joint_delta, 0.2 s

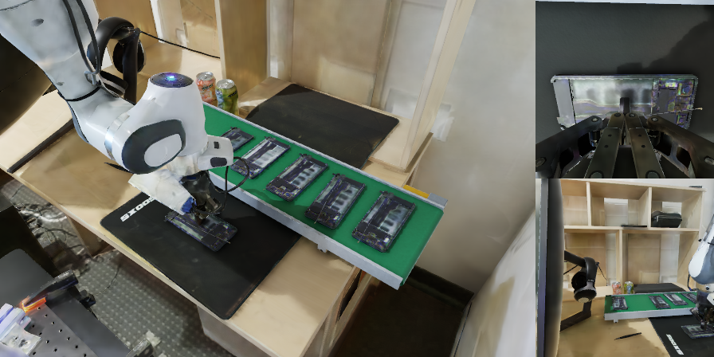R joints 3 20 -3 -144 4 165 -5, 458 -11 23, 0 0 -100, -2 -100 0, 0. Camera 102 -468 646, 60 44 -67, 59 -81 -1

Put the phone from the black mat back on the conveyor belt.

R502494499501499495502501
